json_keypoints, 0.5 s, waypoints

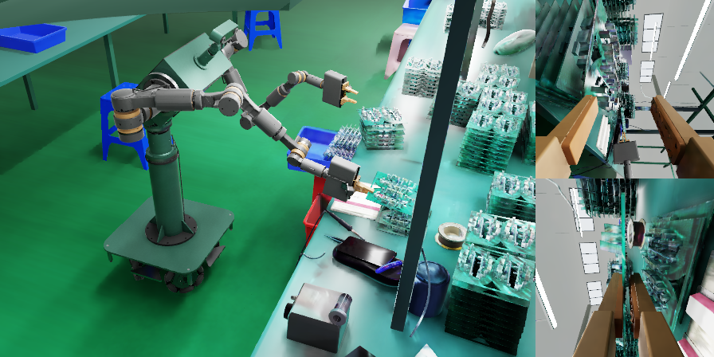R 968 -237 104, 98 -8 -17, -16 2 -99, 4. L 760 361 153, 94 -34 -6, 4 -7 100, 37. Base. Camera 1190 -1690 1099, -31 77 -55, 93 37 0
{"right": {"points": [849.6, -228.4, 123.8, 969.5, -237.6, 115.5, 965.6, -237.2, 92.3]}, "left": {"points": [647.6, 401.0, 160.1, 761.5, 358.8, 181.3, 759.3, 362.5, 124.7]}, "base": [0.0, 0.0, 0.000]}

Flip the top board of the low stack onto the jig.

{"right": {"points": [837.2, -227.1, 138.9, 957.2, -236.6, 135.4, 955.0, -236.3, 115.5]}, "left": {"points": [647.5, 401.0, 159.9, 761.4, 358.8, 181.2, 759.3, 362.6, 124.6]}}
